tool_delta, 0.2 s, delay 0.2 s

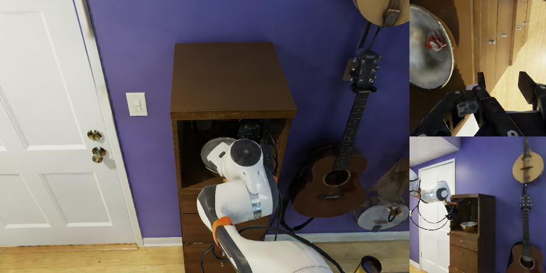R 84 833 671, -2 90 44, 2 44 -90, 45. Camera 1199, 0 68 74, 100 0 0

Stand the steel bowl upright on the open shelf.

R500498501500500500501
